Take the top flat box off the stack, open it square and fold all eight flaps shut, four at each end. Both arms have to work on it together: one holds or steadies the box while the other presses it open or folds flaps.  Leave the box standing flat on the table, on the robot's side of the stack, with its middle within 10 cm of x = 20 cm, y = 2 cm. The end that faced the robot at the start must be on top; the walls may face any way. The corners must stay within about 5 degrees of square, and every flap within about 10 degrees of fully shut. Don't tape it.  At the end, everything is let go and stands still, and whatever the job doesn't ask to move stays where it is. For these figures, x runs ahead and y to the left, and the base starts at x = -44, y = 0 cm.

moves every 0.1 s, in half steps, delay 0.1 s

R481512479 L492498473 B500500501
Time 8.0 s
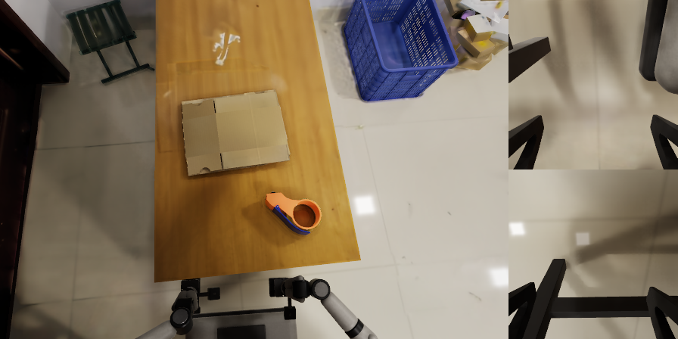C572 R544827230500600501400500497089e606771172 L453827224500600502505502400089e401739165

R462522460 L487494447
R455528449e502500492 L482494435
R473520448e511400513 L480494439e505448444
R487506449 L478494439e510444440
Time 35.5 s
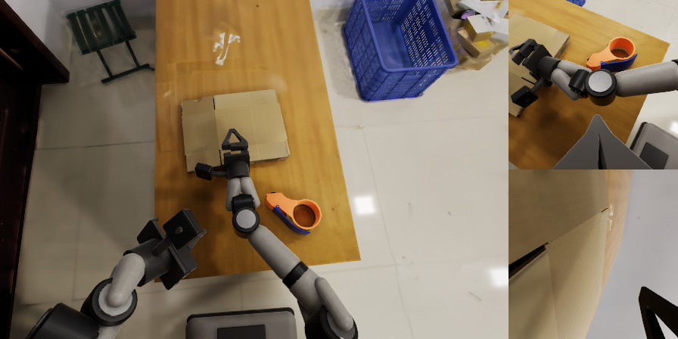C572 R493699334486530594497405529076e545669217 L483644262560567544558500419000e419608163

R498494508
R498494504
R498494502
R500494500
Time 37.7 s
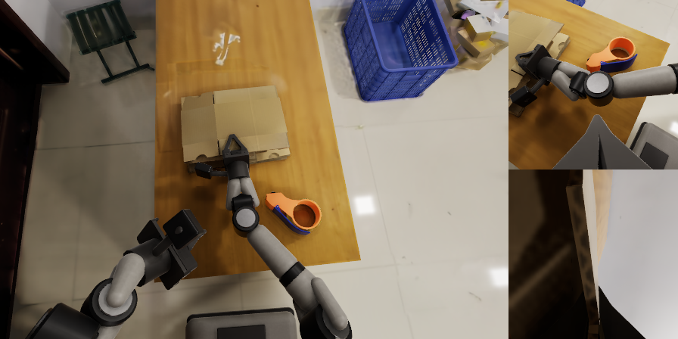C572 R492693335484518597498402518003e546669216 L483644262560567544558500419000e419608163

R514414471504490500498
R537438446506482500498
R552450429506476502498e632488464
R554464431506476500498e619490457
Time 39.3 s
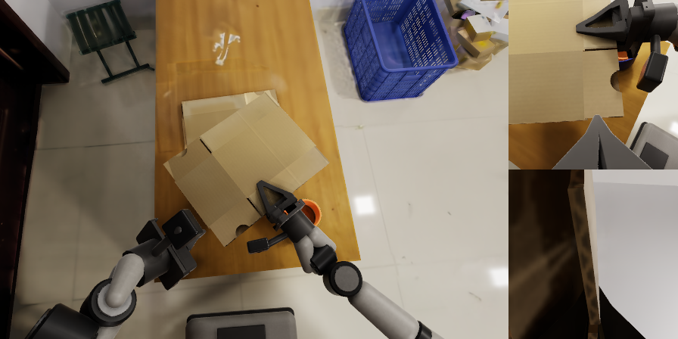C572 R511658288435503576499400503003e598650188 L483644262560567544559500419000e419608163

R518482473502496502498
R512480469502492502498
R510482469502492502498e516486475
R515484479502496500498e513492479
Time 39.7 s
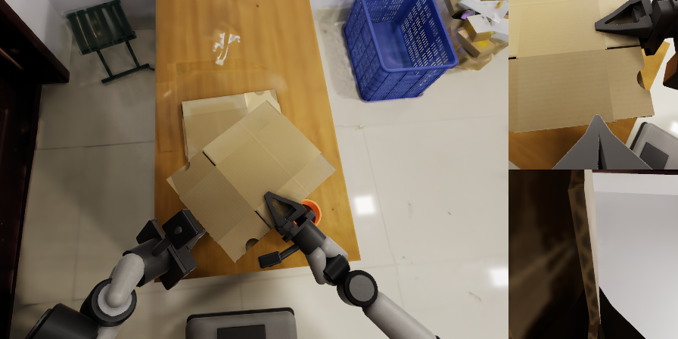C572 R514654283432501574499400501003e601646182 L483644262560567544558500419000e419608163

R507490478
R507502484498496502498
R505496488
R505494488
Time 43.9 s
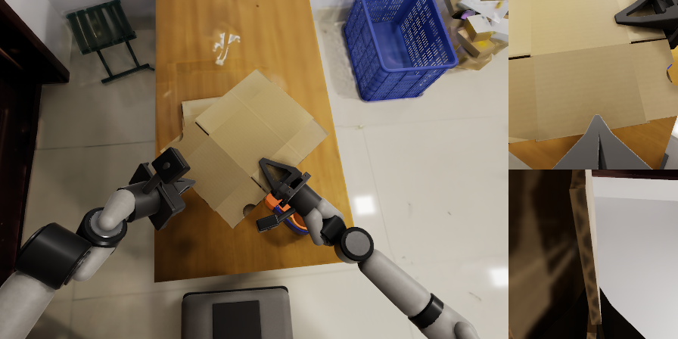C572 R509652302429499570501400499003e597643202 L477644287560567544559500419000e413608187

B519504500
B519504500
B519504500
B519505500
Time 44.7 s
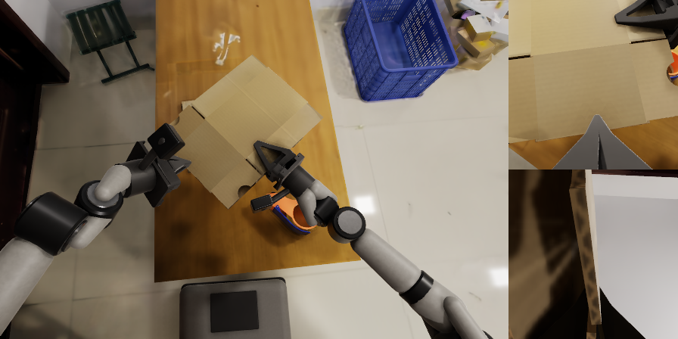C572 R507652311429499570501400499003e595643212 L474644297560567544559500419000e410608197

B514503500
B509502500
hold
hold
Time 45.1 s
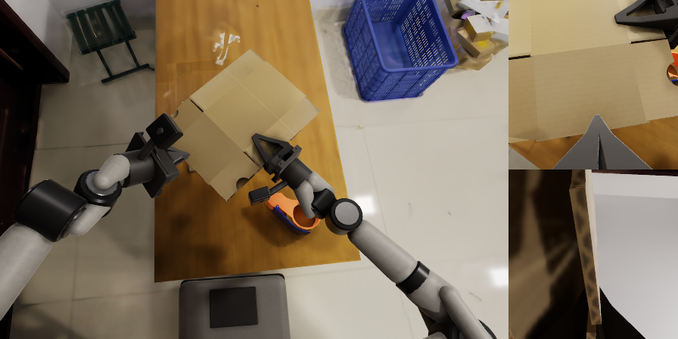C572 R506652315429499570501400499003e594643215 L473644300560567544559500419000e410608200

hold
hold
L503526508
L509554517
L507558512
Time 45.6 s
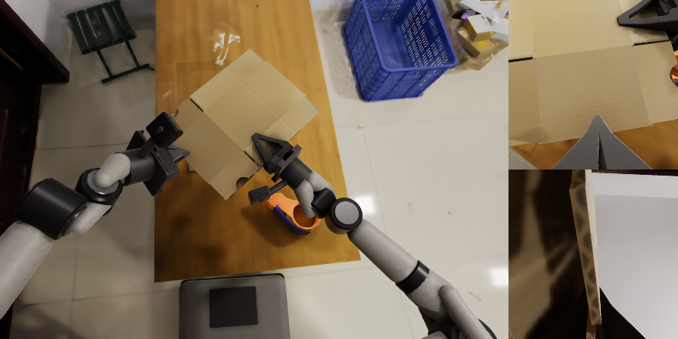C572 R506652315429499570501400499003e594643215 L473647302561565545559500420000e409609202

L512560507502502494500
L513558511511500487500
L517572515513500479500
L513574523515498477500
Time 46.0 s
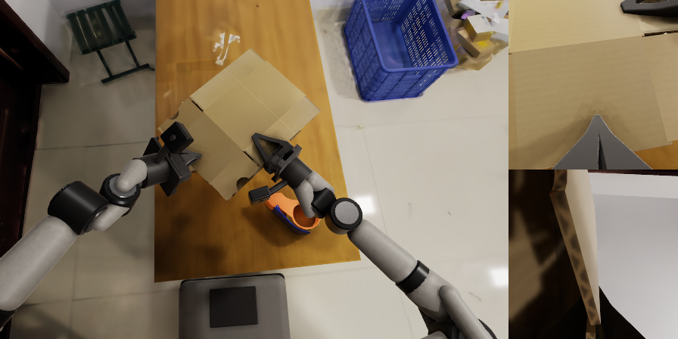C572 R506652315429499570501400500003e594643215 L478659305567556548558500418000e407614206

L507548512509498487500
L513536513507500486500
L523526523513500485500
L525532524511500485500
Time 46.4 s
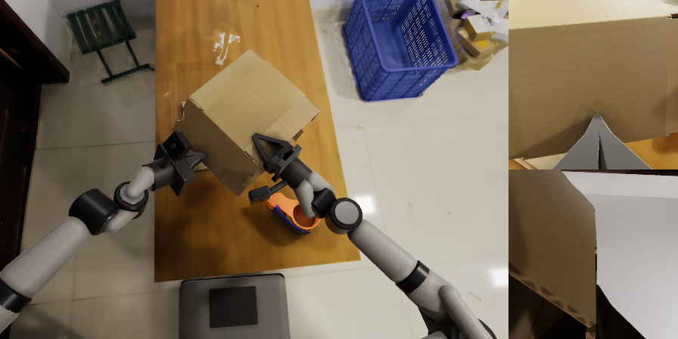C572 R506652315429499570501400500003e594643215 L480666310573543553559500419000e404621210

L525528518507502488500
L519520517507500490500
L517514515506500492500
L513510511504500494500
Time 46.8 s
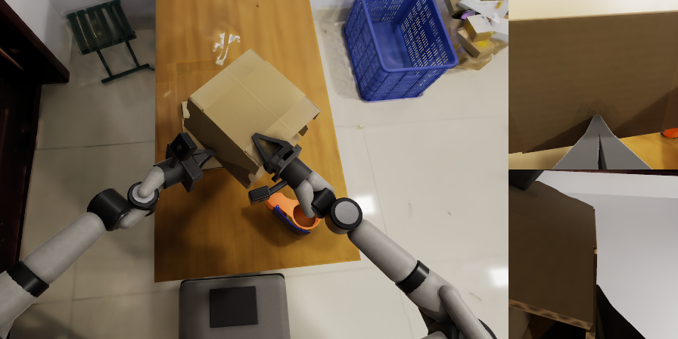C572 R506652315429499570501400500003e594643215 L485670313576534555558499419000e404626215

L509506511504500496500
L507504508
L507502508504500496500
L507498508504500494500e497516510
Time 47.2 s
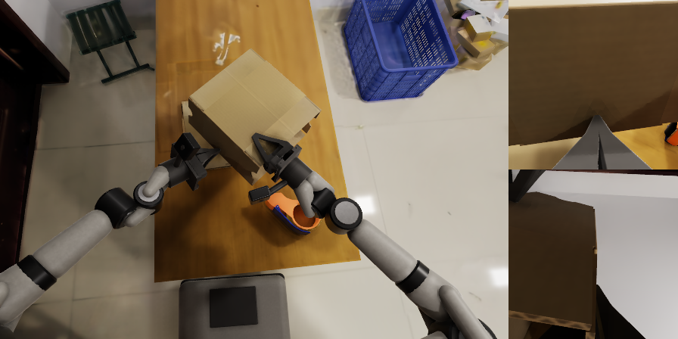C572 R506652315429499570501400500003e594643215 L487672314577531555558499419000e404629217

L506498506
L506498504504500498500
L510498507
L510496505
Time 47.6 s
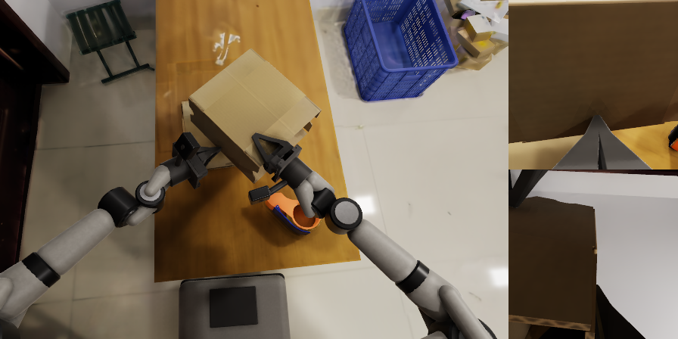C572 R506652315429499570501400500003e594643215 L487673315578529556559499419000e404631219

L506494502
L502492502
L502492502
L502494502
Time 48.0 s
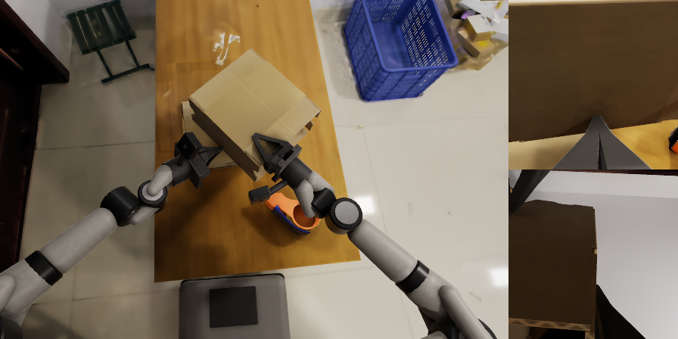C572 R506652315429499570501400500003e594643215 L488672316578529556558499419000e404631219

L500496500
hold
hold
R500496500492496501498 L472486492500504498500
R500492500486492505498 L447476483502508496500
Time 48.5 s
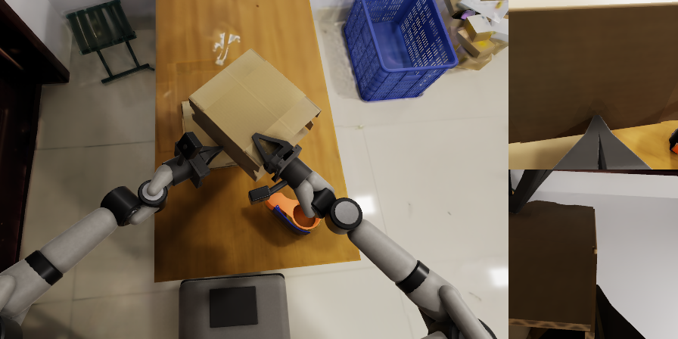C572 R506652314428500569502400502003e594642215 L488672315579528554557499418000e403631217

R500490500484492507498 L427472479502508496500
R502484502479490509498 L433462480502512498500
R500480498475484511498 L443450481502520496500
R502482502484490507498 L463458490502514496500
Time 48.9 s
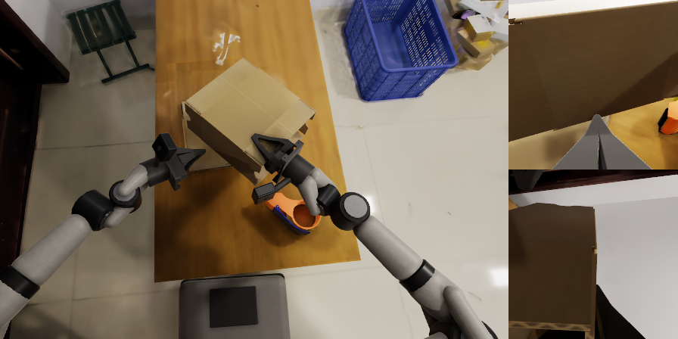C572 R506650314422505563508402518003e594642215 L477665311586525545547498412000e400629211

R500484500481490509498 L456460493502512496500
R496482498473484512498 L457452483500520496500
R500482500484488507498 L462458494502512496500
R498482500484488507498 L468462492500510496500
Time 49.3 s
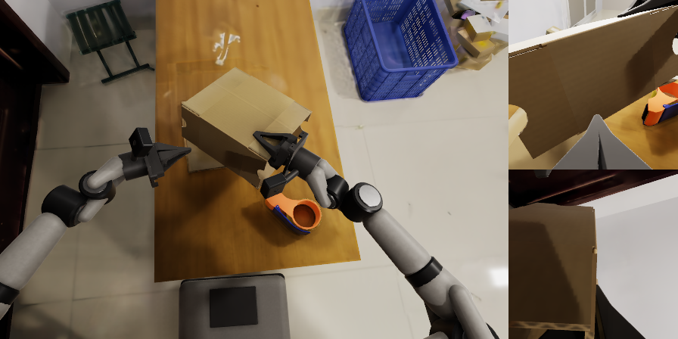C572 R507647314418508556513406532003e594641216 L468657310590522538539500408000e399627208

R496482498473484512498 L475454482498518494500
R498474500471482514498 L475438482500520494500
R496474498473482514498 L477442483500518494500
R494476496471482516498 L483442481500518494500
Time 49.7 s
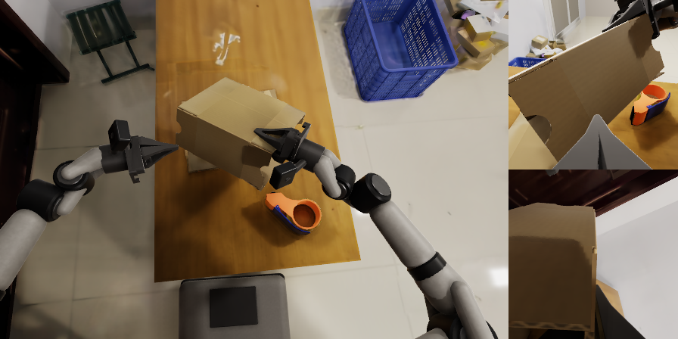C572 R506644314411510544517417553003e593642218 L466648306595518525525500403000e399626207

R496476496471482516498 L485442481500518496500
R498474498471480514498 L491442481500516496500
R498474498473480514498 L497442484500516496500
R496482498485490509498 L501464488498510498500
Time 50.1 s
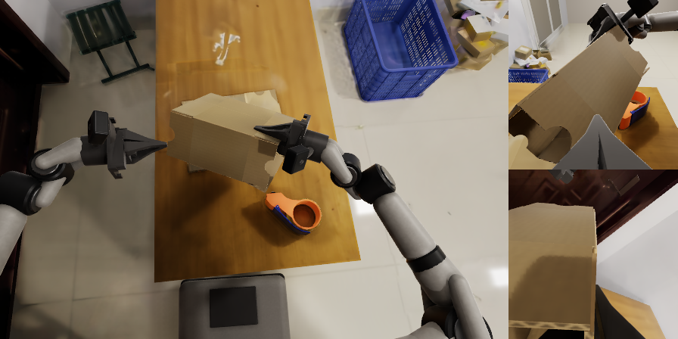C572 R506640314405507530518432572003e592643220 L463637303598516514514501401000e399624206

R496486498486490507498 L505468490498506498500
R498484498479488509498 L509468487498506498500
R498484502481490509498 L509460488500506496500
R498488500492494504498 L504472492e498500500
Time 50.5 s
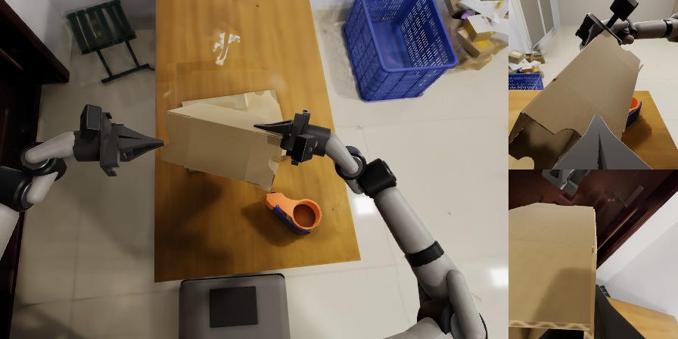C572 R506638313403504523517442580003e591644222 L464632302598515511511501401000e399623206

R498492498492494504498 L504482492498504498500
R500490500490494503498 L505488490496506500500
R500490500490494503498 L505494490494506500500
R498490500494494504498 L502488492
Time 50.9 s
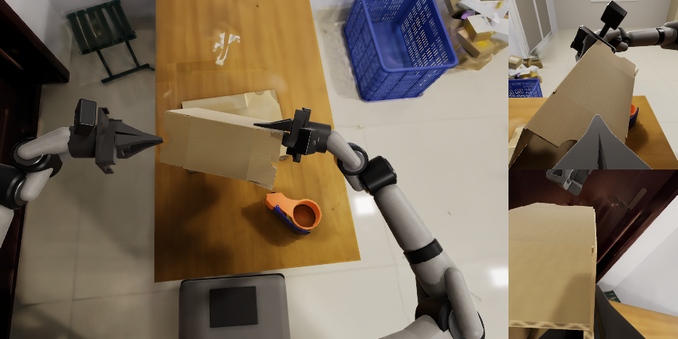C572 R506637313402503519515448584003e590645223 L465628301599514509509501400000e399623207

R498492500494496504498 L502486494
R500492500494496504498 L502488494498504500500
R500492498494494502498 L502482492
R500492500494496502498 L504482492
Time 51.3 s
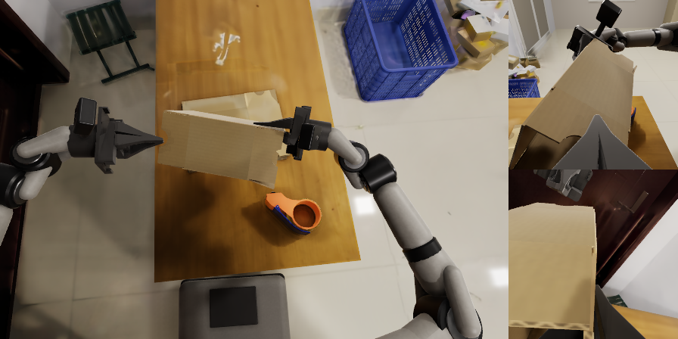C572 R506636313401501516514452587003e590645224 L465627301599514508508500400000e399623207

R500494500 L502486492
R498494500 L502490494
R498496500 L502492494
L502492496
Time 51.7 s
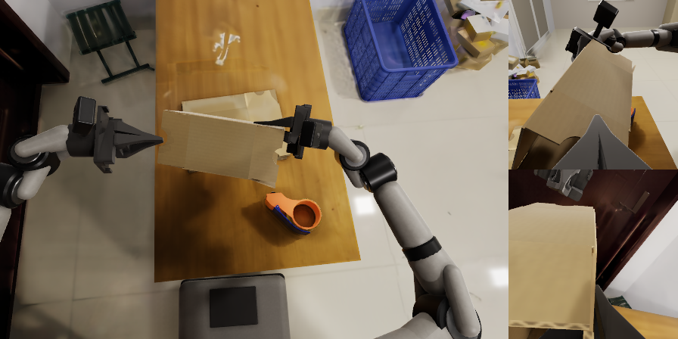C572 R505635313401501516514453587003e590645224 L465626301599514508508501400000e400622207

L502492494
L502492494
L500494496
hold
hold
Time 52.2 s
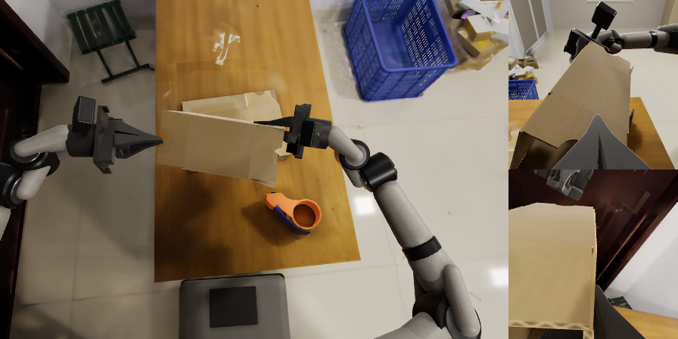C572 R505635313401501516513453587003e590645224 L465626300599514507507500400000e400623207

hold
L500514508
L501530516500502500500
L505542522
L507550524
L509544521
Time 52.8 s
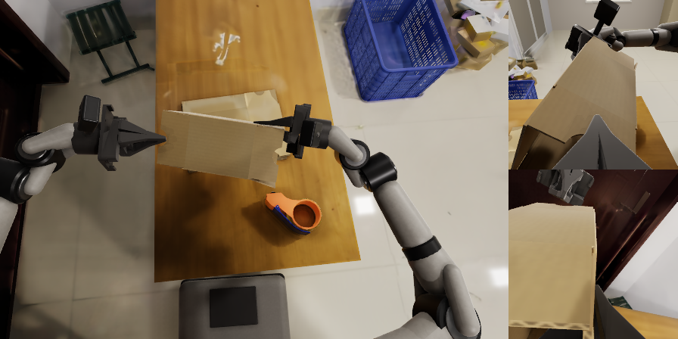C572 R505635313401501516513453587003e590645224 L466630303599513506506500400000e400624210

L511540519
L517538515
L521538515
L527534510
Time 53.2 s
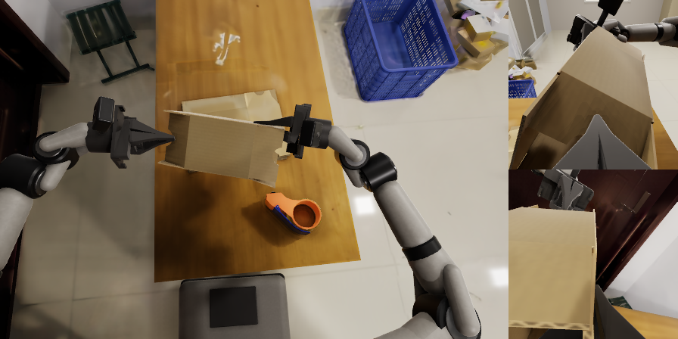C572 R505635313401501516513453587003e590645224 L469635305599513506506500400000e401627213

L534528506
L507542518
L482558529
L466570538
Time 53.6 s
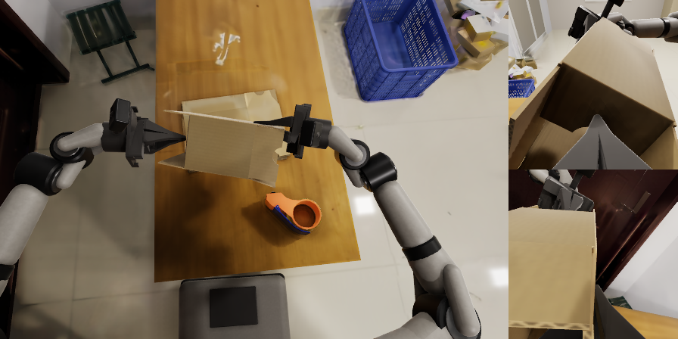C572 R505635313401501516513453587003e590645224 L471642309599514506506500400000e402630217

L472568538
L482562535
L486564533
L486568535
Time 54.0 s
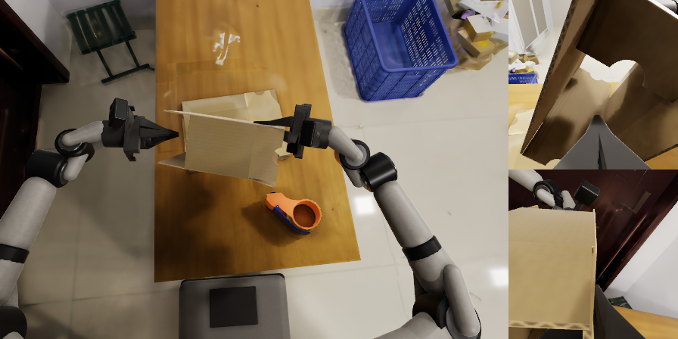C572 R505635313401501516513453587003e590645224 L465654316599514507507500400000e403637223

L488570535
L490568533
L494570532
L498570534
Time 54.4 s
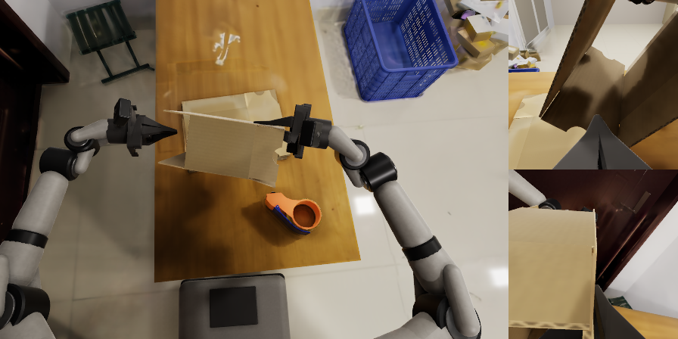C572 R505635313401501516513453587003e590645224 L461667324599514507507500400000e407645230

L502566530e528552536
L514568527e532552536
L520574527
L519560519
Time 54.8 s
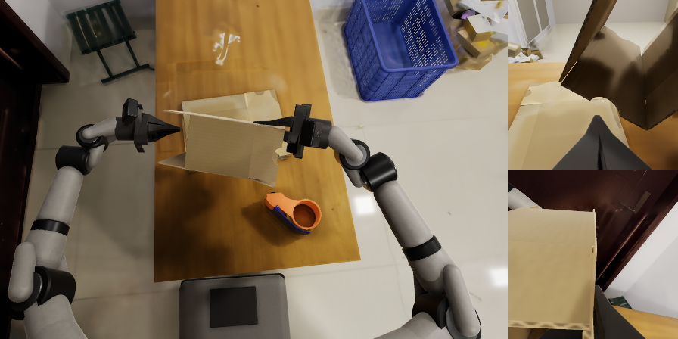C572 R505635313401501516513453587003e590645224 L462679330599514507507500400000e412653236

L540532504
L554514497
L545486483
L526458469
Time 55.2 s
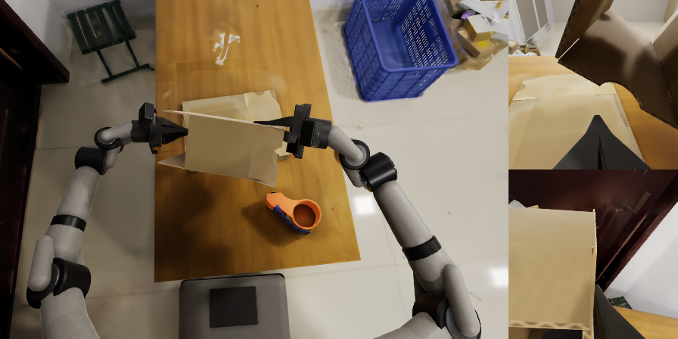C572 R505635313401501516513453587003e590645224 L471683330599513505505499400000e414655238

L504434466
L492428469
L512450473e472472472
L529468478e481486481
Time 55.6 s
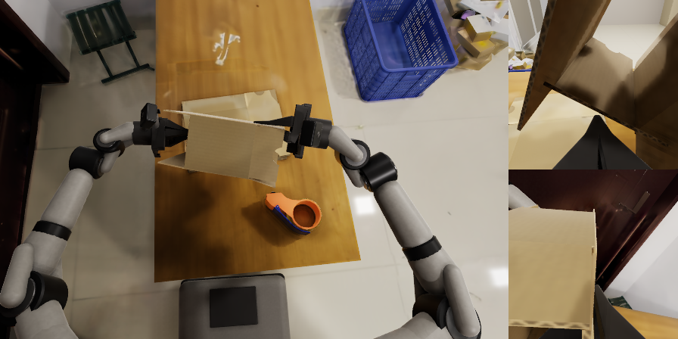C572 R505635313401501516513453587003e590645224 L473669323599513505505500400000e408649232

L493474482
L451478483
L425476488
L430456468
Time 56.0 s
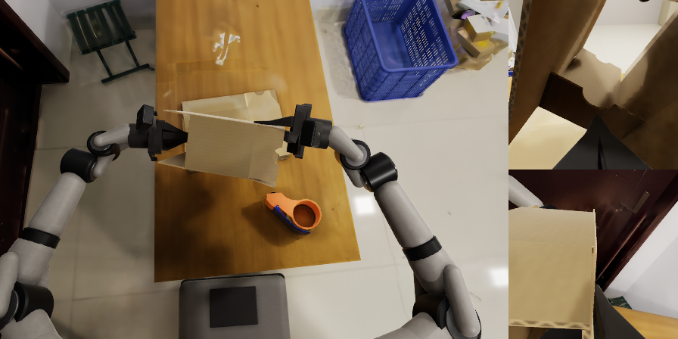C572 R505635313401501516513453587003e590645224 L469665319599514505505500400000e403645226

L437442448
L450464435
L460500432
L473518444
